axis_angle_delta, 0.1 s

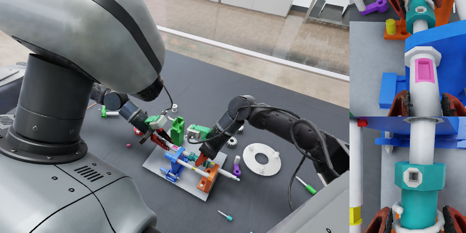R 335 -106 98, -38 28 -88, 92 3 -39, 32. L 332 19 97, -2 -88 -48, -100 1 2, 20. Camera 4 -197 696, 57 33 -76, 50 -87 0

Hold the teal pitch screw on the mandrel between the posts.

right position: -0.2 -2.4 -0.3; rotation: -0.94 0.34 -0.02 2.5; gripper: 0.0
left position: 0.2 -0.5 0.4; rotation: -0.85 -0.52 0.11 0.9; gripper: 0.0
